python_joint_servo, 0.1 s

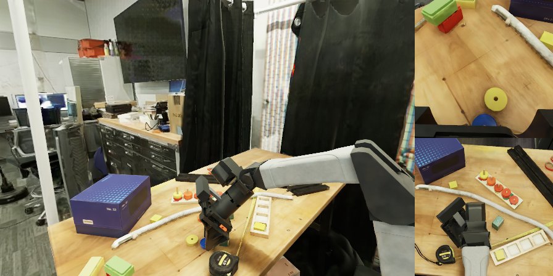R joints 6 103 82 -32 -31 -34, 428 115 14, 44 57 -69, 78 -62 -1, 46. Camera 66 440 447, 71 -66 -25, -69 -73 -4
arm.servo_j([0.111, 1.802, 1.426, -0.564, -0.543, -0.601])
arm.gripper.move(0.046)

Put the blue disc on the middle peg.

arm.gripper.move(0.023)
